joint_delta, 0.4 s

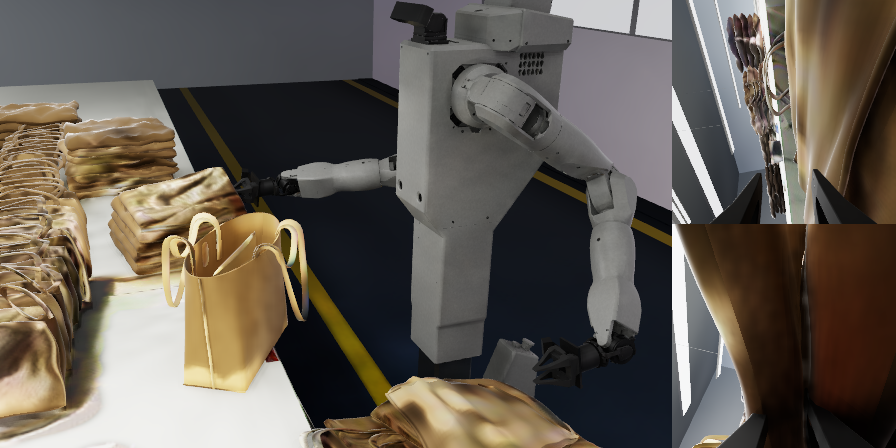R joints 22 -30 -27 89 -102 -29 18, 506 -581 175, 99 17 -1, 4 -28 -96, 19. L joints -57 -3 42 -94 -94 -37 -49, 55 518 32, 99 2 -14, -14 9 -99, 31. Camera 963 1703 909, -32 -88 -34, -94 34 0

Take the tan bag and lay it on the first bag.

R497503498497509499505481 L496499499502498498508501
